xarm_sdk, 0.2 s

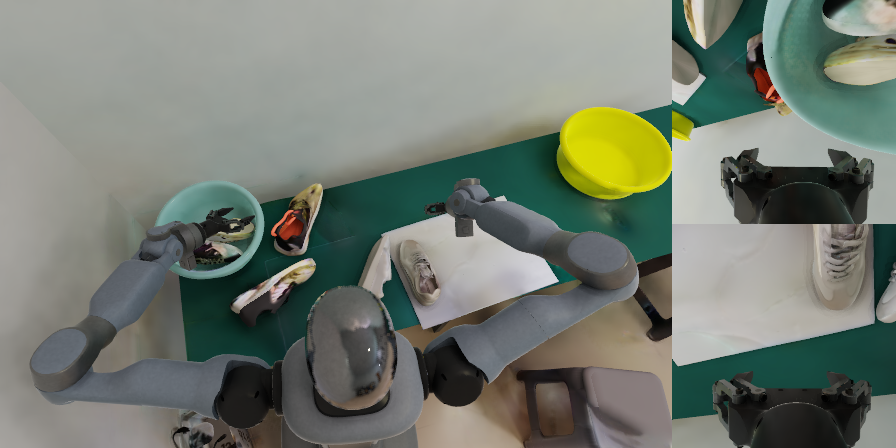R 531 -373 180, 44 -5 -90, 4 100 -3, 98. L 555 277 238, 61 -61 -50, 55 79 -28, 93. Camera -89 23 1331, 46 -3 -89, -9 -100 -2
right.set_servo_cartesian([531.2, -372.9, 179.9, -177.9, 25.9, 178.6])
right.set_gripper_position(805)
left.set_servo_cartesian([554.9, 277.1, 237.7, -150.5, 54.7, 170.1])
left.set_gripper_position(769)

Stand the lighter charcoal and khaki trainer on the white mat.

right.set_servo_cartesian([531.2, -373.0, 179.8, -177.9, 25.8, 178.6])
right.set_gripper_position(813)
left.set_servo_cartesian([557.6, 323.5, 237.9, -154.6, 56.9, 168.7])
